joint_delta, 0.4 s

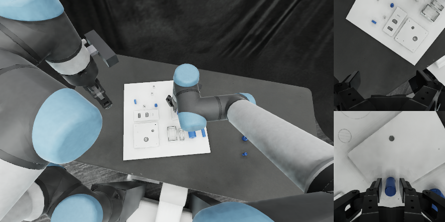R joints -164 -72 120 -138 -90 36, 434 21 50, 0 0 -100, -34 -94 0, 28. L joints -203 -116 115 -89 -89 17, 333 261 323, 0 2 -100, -64 -77 -2, 85. Camera 143 26 758, 37 7 -93, 18 -98 0

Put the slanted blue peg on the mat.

R500500500500500500472
